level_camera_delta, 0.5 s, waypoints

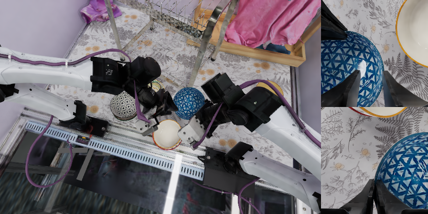R 128 560 210, -44 89 8, -62 -37 70, 4. L 38 534 223, 69 61 -39, -72 65 -24, 25. Camera 705, 0 91 41, 100 0 0

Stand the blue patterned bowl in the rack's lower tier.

R500500500500500500496 L508522504498496501501
